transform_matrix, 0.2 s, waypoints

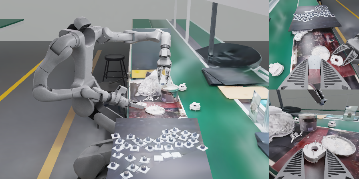R 352 104 20, 65 65 -39, 71 -71 0, 71. L 484 201 178, 13 -63 -77, -98 -21 1, 40. Camera 963 -1665 818, -32 88 -34, 94 35 0
right matrix: 0.278 0.708 0.649 0.352 0.277 -0.706 0.652 0.104 0.920 -0.001 -0.393 0.020; gripper: 0.071
left matrix: 0.161 -0.979 0.128 0.484 -0.749 -0.206 -0.630 0.201 0.643 0.006 -0.766 0.178; gripper: 0.040

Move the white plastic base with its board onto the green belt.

right matrix: 0.274 0.708 0.651 0.352 0.278 -0.706 0.651 0.105 0.921 0.002 -0.390 0.035; gripper: 0.048
left matrix: 0.161 -0.978 0.129 0.489 -0.749 -0.207 -0.630 0.196 0.643 0.005 -0.766 0.179; gripper: 0.029
